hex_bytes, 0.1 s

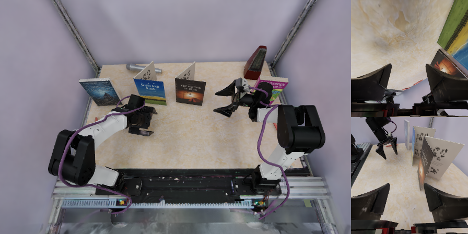R 174 699 469, -98 1 19, 19 -1 98, 89. L -146 791 408, 13 92 38, 19 -40 90, 90. Camera 863, -3 87 48, 100 4 0

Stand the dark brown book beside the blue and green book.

8057FF803800800800000800800800800800800000
